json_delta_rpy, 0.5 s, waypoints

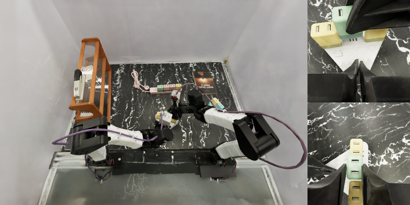R 243 -54 100, 18 90 -40, 93 -28 -22, 26. L 178 -36 63, 80 -36 -48, -41 -91 2, 0. Camera -121 9 845, 51 2 -86, 0 -100 -3

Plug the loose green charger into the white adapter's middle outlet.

{"right": {"position": {"x": -2.3, "y": -1.1, "z": -3.6}, "rotation": {"roll": -0.2, "pitch": 0.5, "yaw": 0.0}, "grip": 0.00}, "left": {"position": {"x": -2.2, "y": 5.5, "z": -6.0}, "rotation": {"roll": 1.8, "pitch": 0.5, "yaw": -0.5}, "grip": 0.01}}
